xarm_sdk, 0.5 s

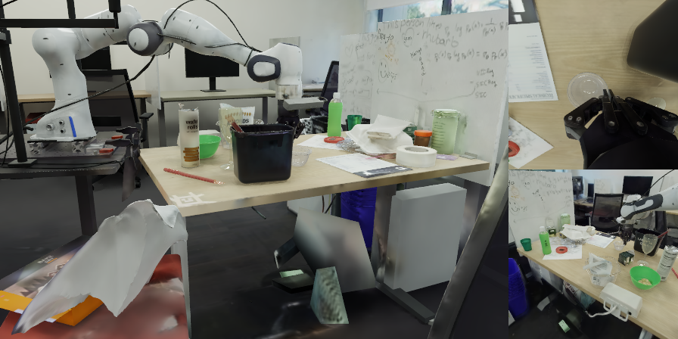R 761 -238 71, 0 0 -100, -96 -30 0, 7. Camera 451 -1581 382, 14 95 -27, 99 -14 0
arm.set_servo_cartesian([760.6, -238.0, 70.6, -180.0, 0.1, -72.8])
arm.set_gripper_position(67)

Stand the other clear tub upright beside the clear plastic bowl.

arm.set_servo_cartesian([760.6, -237.9, 94.4, -180.0, 0.1, -72.8])
arm.set_gripper_position(58)
